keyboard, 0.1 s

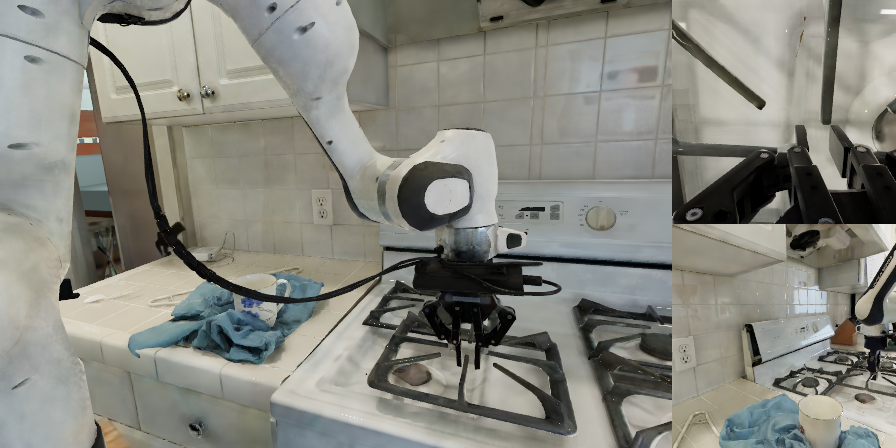R 186 345 538, 3 100 -3, -92 4 39, 19. Camera 377, -1 22 98, 100 6 0

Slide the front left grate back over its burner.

> a13 w5 z39
